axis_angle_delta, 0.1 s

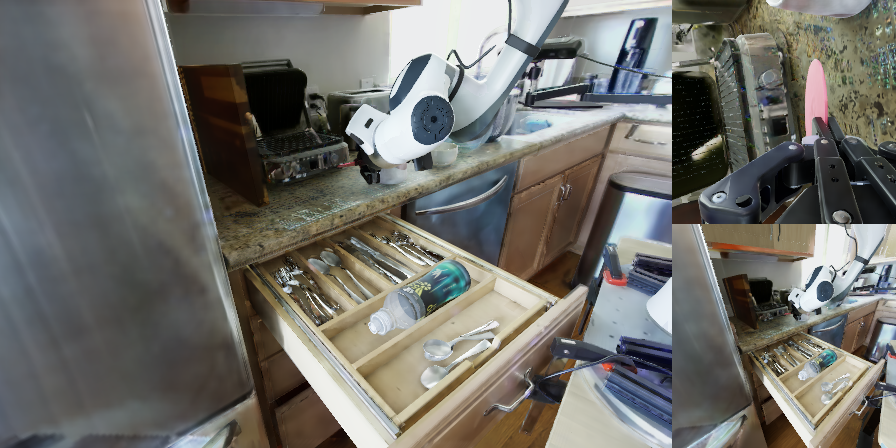R 649 24 96, 77 -47 -43, -37 23 -90, 3. Camera 152 650 340, 61 -65 -46, -74 -67 -4

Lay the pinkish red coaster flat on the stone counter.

position: 0.7 1.2 -3.1; rotation: 0.50 0.78 0.37 3.8; gripper: 0.0
